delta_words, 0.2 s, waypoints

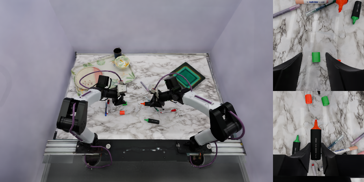R 103 862 407, -83 56 2, 5 4 100, 26. L -69 889 454, 85 51 13, 16 0 -99, 56. Camera 966, 1 87 50, 100 -1 0

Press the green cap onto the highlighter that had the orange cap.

R right 0 close 26 L left 2 down 26 near 4 ccw 2 close 12
